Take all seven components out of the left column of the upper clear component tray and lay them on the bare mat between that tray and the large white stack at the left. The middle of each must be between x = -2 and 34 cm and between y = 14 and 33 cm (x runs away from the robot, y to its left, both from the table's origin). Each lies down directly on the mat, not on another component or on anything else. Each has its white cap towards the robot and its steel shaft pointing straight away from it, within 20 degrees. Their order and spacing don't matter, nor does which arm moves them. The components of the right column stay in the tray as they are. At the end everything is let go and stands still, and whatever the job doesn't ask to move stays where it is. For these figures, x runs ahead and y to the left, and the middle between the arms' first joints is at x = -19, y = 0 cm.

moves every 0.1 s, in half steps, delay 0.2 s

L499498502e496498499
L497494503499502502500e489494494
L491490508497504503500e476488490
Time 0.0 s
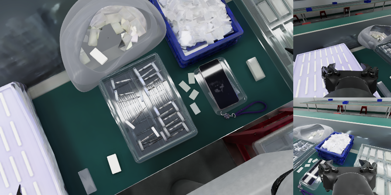C578 R608736344436557551563501578090e638717219 L410734241491558581600505507089e491713141

L487486513496508505500e463480486
L486482518496510507500e451472482
L482480522493510508500e444464480
L485476527493514508500e433456480
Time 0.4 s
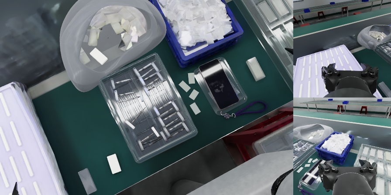C578 R608736344436557551563501578090e638717219 L408731244493559580600508503089e485710139

L485472533493516508500e422448481
L487472540491516510500e415440485
L491474548488518511500e408432491
L497476554488520511500e403424500
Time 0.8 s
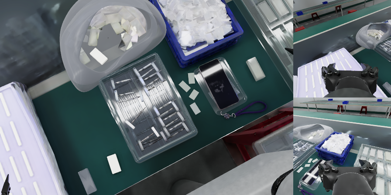C578 R608736344436557551563501578090e638717219 L405725250497562578599515493089e470700136

L502478558487522508500e400416510
L509484562485524508500e398408522
L514488568484524510500e398402534
L525494571482524509500e402398548
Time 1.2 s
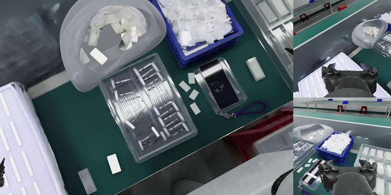C578 R608736344436557551563501578090e638717219 L405719263503568573595521476089e450684137

L535502574482524509500e408394563
L543510575480524508500e414394577
L552520572479524508500e421396594
L557526571479524508500e431398608
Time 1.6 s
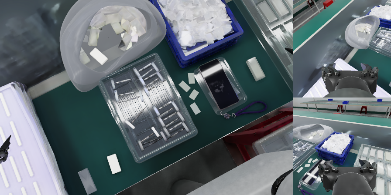C578 R608736344436557551563501578090e638717219 L411717279511577563588523457089e430662148

L566534568479524508500e444404621
L570540563478524510500e457408631
L574546556476524509500e471418640
L581556549476522509500e483428648
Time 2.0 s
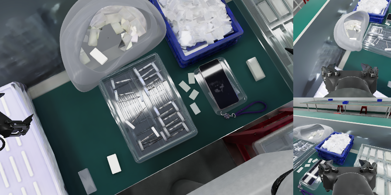C578 R608736344436557551563501578090e638717219 L424722294516586549577520439089e417642171

L585562542478522510500e500438649
L588564535478522510500e513446649
L587566528480522510500e525458649
L588568520481522513500e537468645
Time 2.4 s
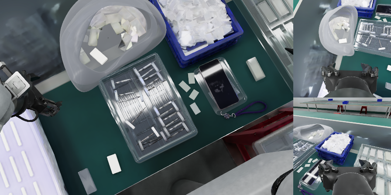C578 R608736344436557551563501578090e638717219 L442733304517593532564514425089e414627202

L587570511482520511500e547476639
L585568504482518511500e557484630
L580566501486518512500e562494621
L579562496488518511500e567498610
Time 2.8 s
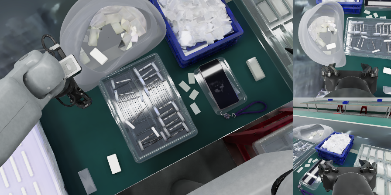C578 R608736344436557551563501578090e638717219 L461746309513598517551508415089e423620231

L573558490486518510500e569504598
L568552491489516509500e568508587
L562548491492514510500e566510574
L553544486493514508500e564512563
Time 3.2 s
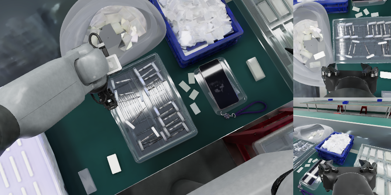C578 R608736344436557551563501578090e638717219 L477758308507600506539503408089e436619253

L547538484494512506500e557512552
L537530489496510507500e548512541
L533524490496508505500e540510532
L521518492497504503500e529508522
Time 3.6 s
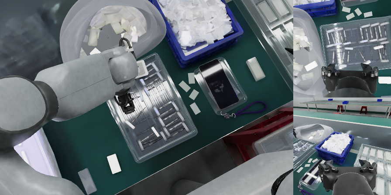C578 R608736344436557551563501578090e638717219 L488766305502600502531501405089e449621266

L510512495e517506512
L503506499e507502504
hold
hold
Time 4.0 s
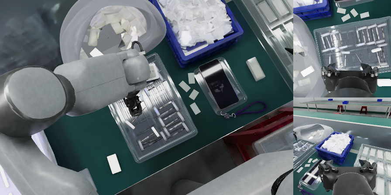C578 R608736344436557551563501578090e638717219 L492769304500600500528500404089e454622270

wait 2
L501504503500502500460
L503506505500502500460
L501508504500500500460
L501508504500500500460
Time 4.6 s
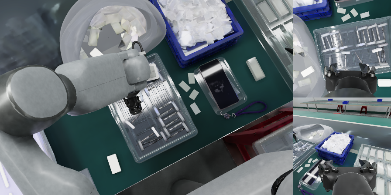C578 R608736344436557551563501578090e638717219 L492770304500600500527500404069e455623271

L501508504500502500467
L501506504500502500480
L499508502500500500493
L499508502
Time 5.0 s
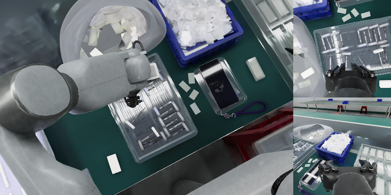C578 R608736344436557551563501578090e638717219 L493771305500600500527500404018e455624271

L499508502
L499508502e492516499
L499506502e492512499
hold
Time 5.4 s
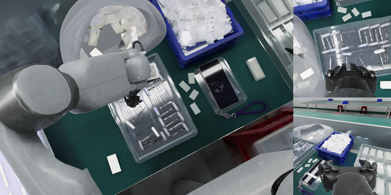C578 R608736344436557551563501578090e638717219 L492773305500600500527500404014e455625272

hold
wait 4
L499504502
L499506504
L499508504500502500500
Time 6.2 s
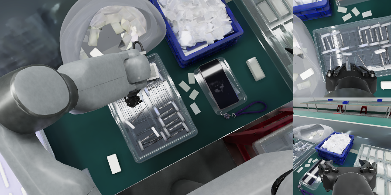C578 R608736344436557551563501578090e638717219 L492774306500600500527500404014e454627272

L499510504
L500510500
L500510500
L500508500
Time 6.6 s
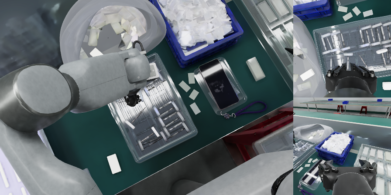C578 R608736344436557551563501578090e638717219 L492775306500600500526500404014e455628272

L500508500e492514499
L500508500e492516499
L500506500
L500506500
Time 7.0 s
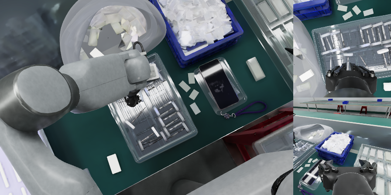C578 R608736344436557551563501578090e638717219 L492777306500600500526500403014e454630272

L500508500
L500506500
L499506502
L499510502
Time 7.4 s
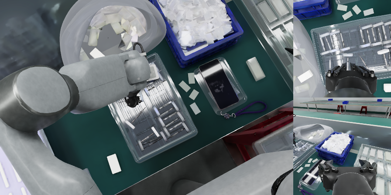C578 R608736344436557551563501578090e638717219 L492778306500600500526500403014e454631273

L498508499
L498506499
L500506500
L500508500
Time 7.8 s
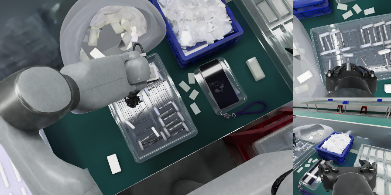C578 R608736344436557551563501578090e638717219 L492779306500600500526500403014e454632273

L500508500
L500510500
L500510500
L500508500
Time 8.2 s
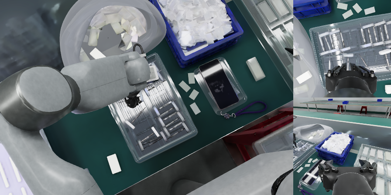C578 R608736344436557551563501578090e638717219 L492780306500600500526500404014e454633273

L499508502
L499508502e492514498
L500500500
hold
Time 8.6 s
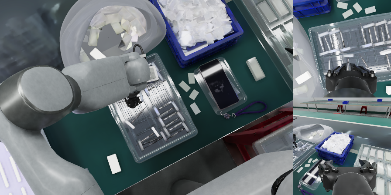C578 R608736344436557551563501578090e638717219 L492781306500600500526500403013e454634273

hold
hold
L500500500500500500487
L500500500500500500487
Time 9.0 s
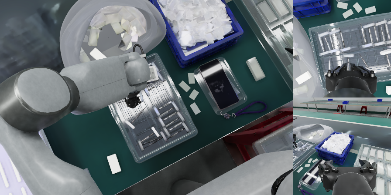C578 R608736344436557551563501578090e638717219 L492781307500600500526500403013e453635273

L500500500500500500494
hold
hold
hold
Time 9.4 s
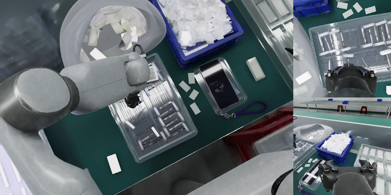C578 R608736344436557551563501578090e638717219 L492781307500600500526500403004e453634273

L500482500
L500466500500502500497
L484450497500512500497
L471444491500522500497
L447446483499524502497
L433450474499522502497
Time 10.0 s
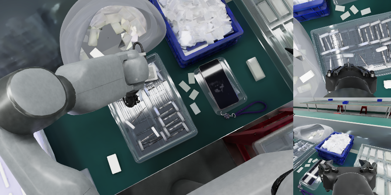C578 R608736344436557551563501578090e638717219 L491774306500600500520500402004e452628270

L428454470499522502497e460450449
L433456472500522500497e458458447
L450464478501522498496
L459470483500522500496
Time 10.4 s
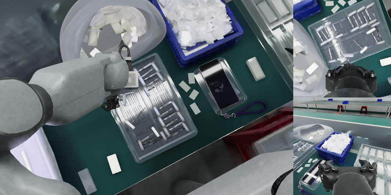C578 R608736344436557551563501578090e638717219 L478764301499600500502500400004e447617263

L471480486497522501496
L476486490499524502496e476496476
L475496492500522500496e471506474
L481504487499518497496
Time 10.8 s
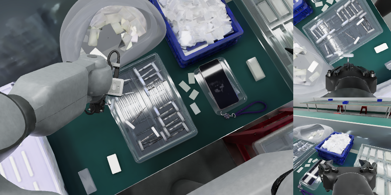C578 R608736344436557551563501578090e638717219 L470759298499600500485500401004e444611257

L480504489498514499496
L480508491500514500496
L479514493500516500496e484512491
L483514493500512500496e482516490
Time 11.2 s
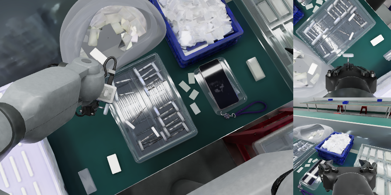C578 R608736344436557551563501578090e638717219 L466760296500600500471500404004e440612254

L485516493500514500496
L483516494500518500496
L482516492498514499496
L481516494500514500496
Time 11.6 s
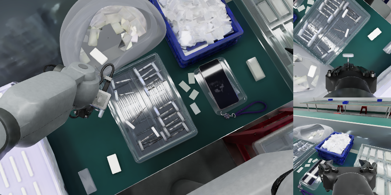C578 R608736344436557551563501578090e638717219 L462763295500600500460500408004e438614252

L479518493500516500496
L482516490500512500496
L481516494500514500496e487514494
L480518491500518500496e487516496
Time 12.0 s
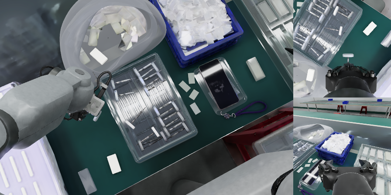C578 R608736344436557551563501578090e638717219 L459766294500600500450500414004e438615253

L483516494500512500496
L483516494497514501496
L481518494499518502496
L483516494500514500496
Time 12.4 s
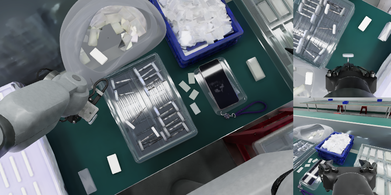C578 R608736344436557551563501578090e638717219 L455769292500600500440500420004e436617252

L482516490498514499496
L477518493500516500496
L481516494500512500496
L482516492500514500496
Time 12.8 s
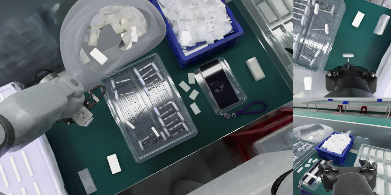C578 R608736344436557551563501578090e638717219 L452773291500600500431500428004e436618253

L479518493500518500496
L480516491497512501496
L483514494499514502496
L482514496500522500496
